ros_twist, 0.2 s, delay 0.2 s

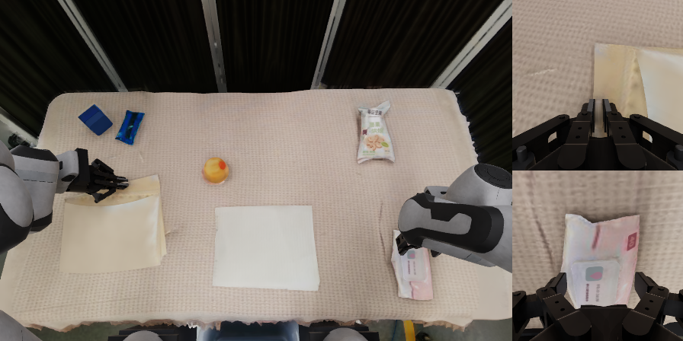R 251 -459 50, -30 2 -95, -7 -100 0, 77. L 465 366 22, 16 -58 -80, -97 -25 -1, 9. Camera 162 -36 873, 37 0 -93, -1 -100 0

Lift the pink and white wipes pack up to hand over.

right_twist: {linear: {x: 0.006, y: 0.014, z: -0.032}, angular: {x: 0.00, y: 0.00, z: 0.00}}
right_gripper: {position: 0.077}
left_twist: {linear: {x: -0.013, y: -0.087, z: 0.006}, angular: {x: -0.01, y: 0.00, z: -0.59}}
left_gripper: {position: 0.000}
